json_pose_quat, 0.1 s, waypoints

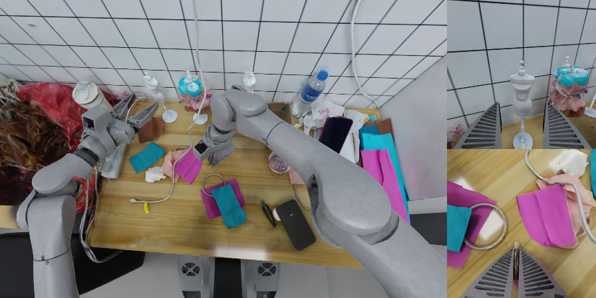R 369 53 17, -17 19 -97, 74 67 1, 6. L 524 268 206, 87 -35 -34, -37 -93 0, 78. Base. Camera 142 -9 788, 34 3 -94, 0 -100 -3
{"right": {"position": [0.369, 0.053, 0.017], "rotation": [0.116, -0.402, -0.907, -0.054], "gripper": 0.006}, "left": {"position": [0.524, 0.268, 0.206], "rotation": [0.109, 0.803, -0.156, 0.564], "gripper": 0.078}, "base": [0.000, 0.000, 0.000]}

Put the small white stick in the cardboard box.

{"right": {"position": [0.369, 0.052, 0.017], "rotation": [0.120, -0.404, -0.905, -0.052], "gripper": 0.001}, "left": {"rotation": [0.104, 0.803, -0.157, 0.566], "gripper": 0.080}}
